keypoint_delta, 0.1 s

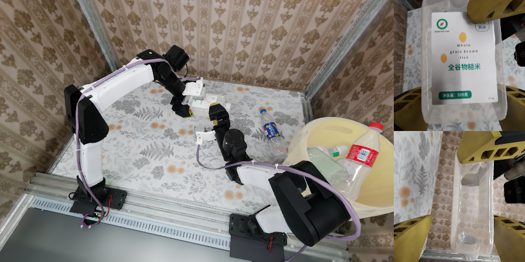R 70 548 430, -25 0 97, -17 -98 -4, 93. L -10 548 472, 58 82 -5, -26 13 -96, 84. Camera 751, 0 84 54, 100 0 0

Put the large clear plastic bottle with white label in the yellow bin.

R500489508501493506503484495 L500500500511495539489505461
